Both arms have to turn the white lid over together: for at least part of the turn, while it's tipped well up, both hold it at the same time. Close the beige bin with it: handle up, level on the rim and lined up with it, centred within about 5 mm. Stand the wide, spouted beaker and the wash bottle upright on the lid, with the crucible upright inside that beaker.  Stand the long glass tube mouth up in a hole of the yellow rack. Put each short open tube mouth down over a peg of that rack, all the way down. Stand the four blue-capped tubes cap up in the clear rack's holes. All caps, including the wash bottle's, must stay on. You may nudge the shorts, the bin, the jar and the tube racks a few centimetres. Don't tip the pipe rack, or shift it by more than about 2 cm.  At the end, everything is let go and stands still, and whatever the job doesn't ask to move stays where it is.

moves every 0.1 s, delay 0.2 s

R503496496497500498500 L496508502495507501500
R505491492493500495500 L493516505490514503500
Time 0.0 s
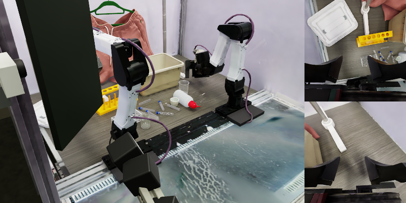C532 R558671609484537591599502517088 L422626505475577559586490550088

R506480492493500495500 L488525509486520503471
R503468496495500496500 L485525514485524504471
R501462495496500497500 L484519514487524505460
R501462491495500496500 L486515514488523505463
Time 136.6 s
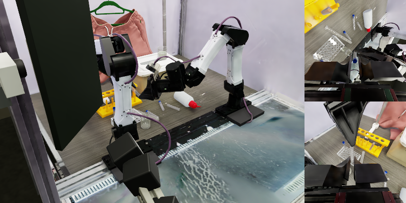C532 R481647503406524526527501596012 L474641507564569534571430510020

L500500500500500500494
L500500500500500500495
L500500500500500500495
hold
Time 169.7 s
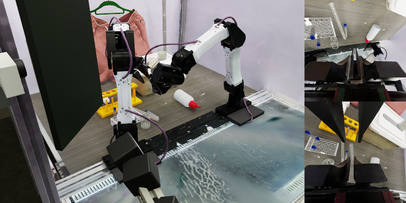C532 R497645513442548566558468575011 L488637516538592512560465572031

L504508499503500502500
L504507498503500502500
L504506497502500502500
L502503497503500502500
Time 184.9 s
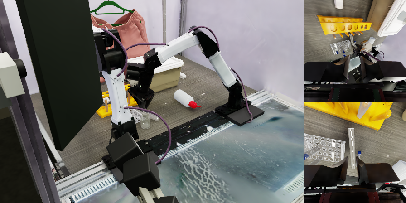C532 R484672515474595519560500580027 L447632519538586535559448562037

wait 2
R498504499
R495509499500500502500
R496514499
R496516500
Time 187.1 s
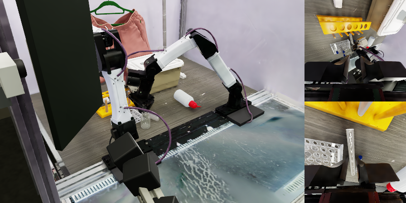C532 R484680516473594519560500580027 L447632519539585535559448562037

R499500498
R499500498
R499500498
hold
R499500498
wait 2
R499500499500499500493 L499501501500498503500
R499500499500499500493 L498502502500496506500
R499500499500500500486 L498504500501496505500
R499500499500500500487 L500504497501496503500
R499500499500500500489 L501503494503502500500
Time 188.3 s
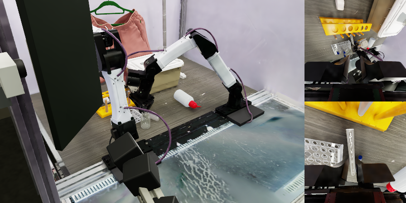C532 R484680516474594519559500580020 L446633520536586535559450563037

R499500500500500500491 L499499494506507498500
R502492500500500499493 L496498494506510497500
R506484501500500497493 L494499493506512496500
R504475501 L494499493504512495500
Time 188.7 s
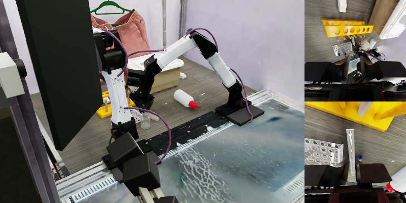C532 R484680516473594519559500581018 L445635520535586536561449561037

R503468502500500499490 L495499493503512495500
R501469501502500501490 L501497495503512495500
R503474501503500503490 L504496496503512496500
R497468505508498510490 L511496497502512497500
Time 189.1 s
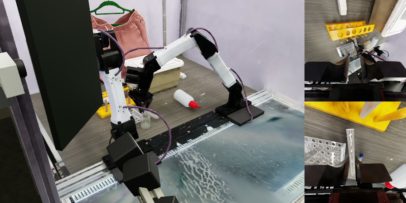C532 R482676515474595518559501581018 L441636519539585535565448555037

R488459510512497517490 L516497499500512498500
R488451511517495523490 L525498501499510499500
R488444509520494527490 L531499504499509500500
R489443507521493529490 L536499504498507500500
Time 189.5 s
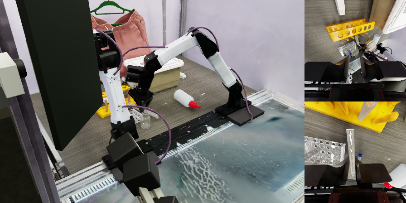C532 R482674516470593522558500581018 L441636519541585533570448549037

R489443507522493530490 L535499502497504500500
R488445508522494529490 L535497499497501499500
R489447509521494529490 L533493498497499499500
R489454508516497523490 L525491497
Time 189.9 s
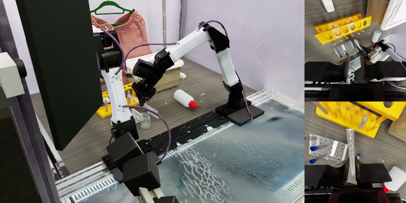C532 R482664516447578532550498587018 L452637522544586526574448544037

R491455508514497522490 L522489497
R492456507513498520490 L521490496
R497459506513498519490 L521491495499498499500
R497462504510499516490 L518492495
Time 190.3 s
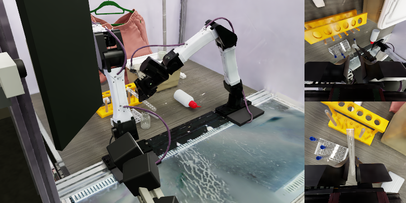C532 R480659518434565537545495589018 L458635524545586525573449545037

R498464503508499515490 L516492494
R499468504507500513490 L514492494
R503471504507500512490 L515492494
R503471503507500512490 L515491494
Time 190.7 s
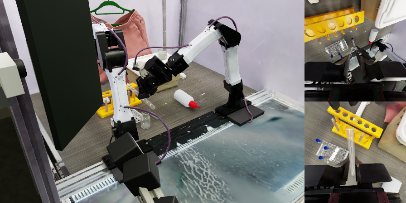C532 R480656518428557539543492590018 L461635524545586525573449546037

R503471502507500512490 L515492494500500499500
R503471503506500512490 L514493494
R502471503505501510490 L511494494
R501472503503501509490 L509494493
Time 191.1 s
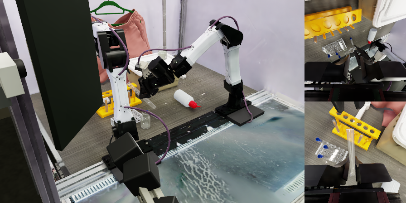C532 R481655518424551540541489591018 L464634525545586524572449546037

R501474503502502508490 L507494493
R501475502502502508490 L506494493
R502476502502502507490 L506494493
R502477502502502507490 L506494493
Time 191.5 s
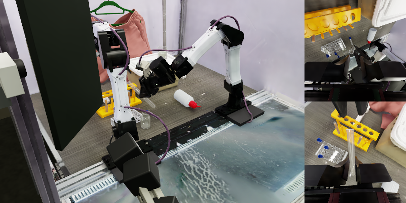C532 R481654518423549540540489591018 L465634525545586524572449547037

R502479502501502506490 L506495493
R501486502501501504490 L504497495
R501496502 L502499498
R501504501
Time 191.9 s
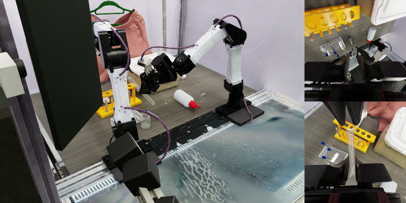C532 R481647518420543542542491590018 L466632523545586525572448546037

R501506500 L500502500
R500505499 L500502500
R500504499 L500502500
R500504499 L500502500
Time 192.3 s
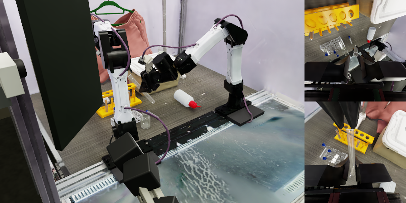C532 R481647519420543542542490590018 L467632523545586525572448546037

R500504499
R500504499
R500504499 L500502500
R500504499
R500504499
R500504499 L503506503500500500500
R500504499 L507511506501499500500
R500503499 L509514506
L510512507
L508506507504500502500
L506502506505500502500
L505500504505500502500
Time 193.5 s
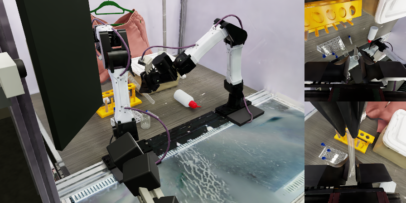C532 R481648519421544542542490590018 L469637522547586522571449548037

L505500503504500502500
L506498502505500503500
L505496502505500503500
L503494502505500503500
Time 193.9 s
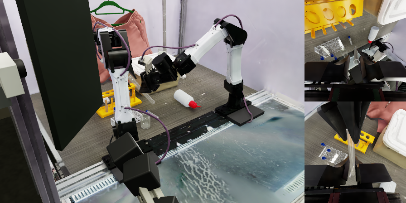C532 R481648519421544542542490590018 L472640523547586521571449549037

L500492503506500503500
L498492503506500503500
L498492503506500503500
L498491503505500503500
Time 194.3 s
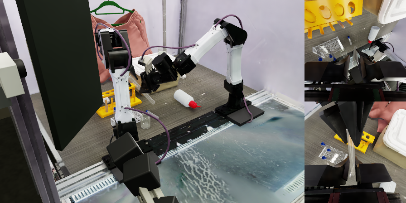C532 R481648519421544542542490590018 L473641522547586521571449549037

L498492502505500503500
L499495502503500502500
L499499502
L499502501500500501493
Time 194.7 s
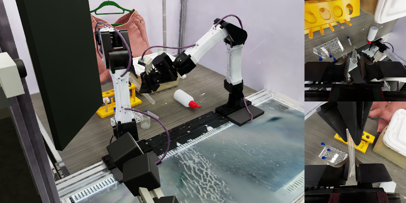C532 R481648519421544542542490590018 L473638523546585525572448546037

L499502501499500501493
L499502500499500500486
L500502500499500500486
L500501500499500500486
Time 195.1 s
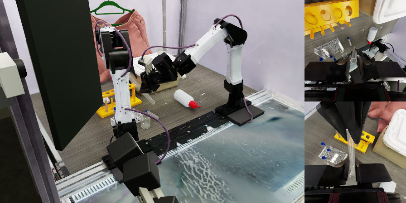C532 R481648519421544542542490590018 L472638523545586525572449546030

L501501500499500499487
L502500501500500498490
L502500501500500498493
L502500500500500498493
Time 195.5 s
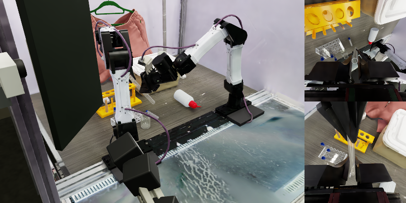C532 R481648519421544542542489590018 L472639523543587525573450546018

L502500501
L502500501
L502500501
L502500500
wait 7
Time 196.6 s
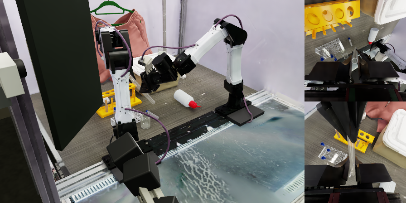C532 R481648519421544543542489590018 L472639523544586525573450546018

hold
hold
hold
R499499500500500501520
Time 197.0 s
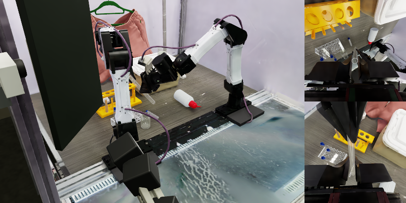C532 R482648519421544543542489590018 L472639523544586525573449546018

R499499500500500501520
R499499500500500501518
R499498501 L497502499499500503490
R500498502 L495504499498500504490
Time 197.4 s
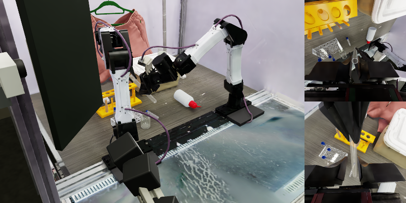C532 R481648518421544541541490591036 L473638523547584526571446546018

R500498502 L495504499498500504490
R500499502 L495504499498500504490
L495502499499500504490
R501500502 L496501499499500504490
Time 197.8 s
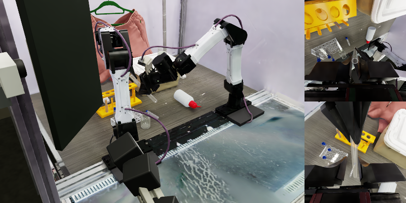C532 R481648518420544541541490591037 L473638523548584525571446546018

R509496500501502499500 L497499499
R518492498501503497500 L498498500
R524488494501503496500 L499497501
R529484492499502495500 L499497502
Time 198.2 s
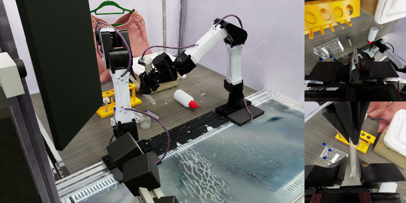C532 R481648518420544541541490591037 L473639523545586524572449547018

R529491496494506491500 L487489503503502508490
R528501500489510487500 L474483503504504516490
R523508502486512484493 L466474508507505521490
R521513502485512483493 L463472510508505522490
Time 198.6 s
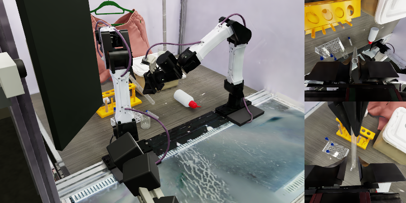C532 R487645514422548541541490591037 L471638523542587524574451547018

R519518502487510483490 L468479508506505519490
R518525500487510482495 L468481510506505519490
R518528501486511481500 L466480512506504520490
R515522502488509484500 L472485510505503516490
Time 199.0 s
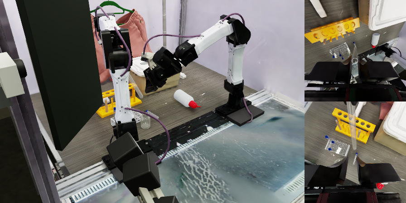C532 R490645512431560540548497588028 L463628528526591532584463539018

R515524501487509484500 L472484512507503518490
R517527500486510483500 L471485512507504520490
R516533499485511482500 L469484517510505524490
R516538499484511481500 L467483521513505526490
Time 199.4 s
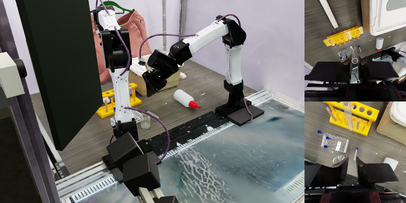C532 R492650512442572537554500584027 L456622531512592538590474535018

R518539499485511481500 L474492517512505524490
R518535499486510482500 L480495514511505521490
R517529499488509485500 L486497508510504517490
R515519499491507488500 L489492507510503513490
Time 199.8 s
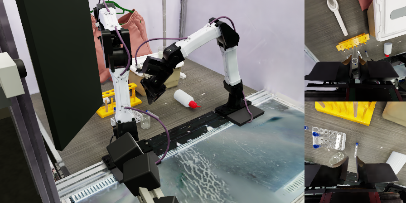C532 R493660511456584532561502579026 L449620535496590543595490530018

R513515501493506490500 L490489507510502509490
R511513501494506490500 L491488507509501507490
R510513502495506491500 L492490507507501506490
R510514503495506490500 L494492504506501505490
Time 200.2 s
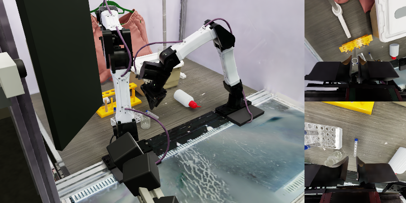C532 R495667510464590527565503576026 L447621536489588547596498526018

R512513504495506491500 L495492503505501504490
R511512504496505491500 L496493503505500503490
R511511504496505491500 L497493502504500502490
R511509504497505492500 L498497502
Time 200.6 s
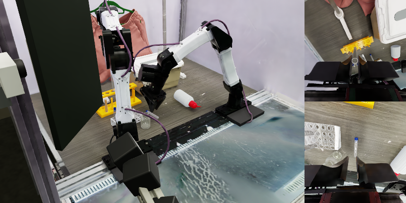C532 R496670509468592524567503574026 L446620536487586549597500526018

R510507504497504492500
R510504505498504493500 L500502500
R509502505499503494500 L500503499
R510502505499503494500 L500503499
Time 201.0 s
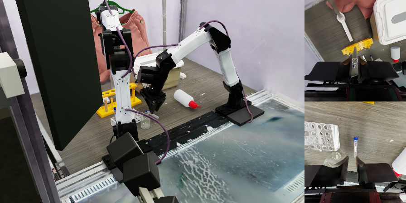C532 R496672509471593523568503573026 L446618537486584552597501526018

R510502505499503494500 L500503499
R509502505499503495500 L501502500
R507502503500502496500
R505502501
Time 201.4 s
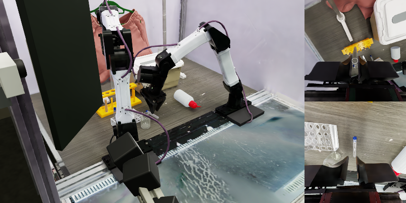C532 R497672510474594523570502571026 L446618537486584552597501526018

R503501499
hold
hold
hold
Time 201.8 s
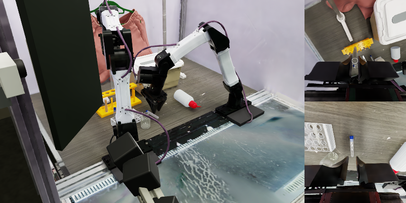C532 R498672511477595523571500570026 L446618537486584552597501526018

hold
hold
hold
hold
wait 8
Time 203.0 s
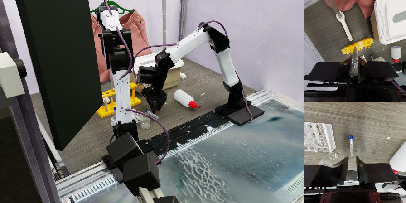C532 R499672511478595523571500570026 L446619537486585551597501526018

hold
R497505500500501502500 L499500500502500500490
R495510499 L497502501503500501490
R497516500 L498504500
R502521500500502499500 L499505500
R506522501501502497500 L499500500504500501490
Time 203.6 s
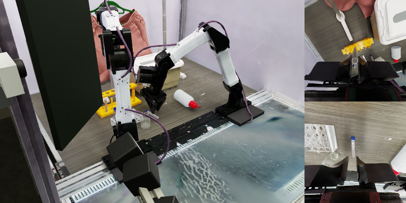C532 R497672510475594522571502570026 L446620537486585550597501526018

R508519502501502497500 L499497500504500501490
R507515502501501497500 L499496500505500501490
R507512502 L499495500505500502490
R506512502 L499503502506500502490
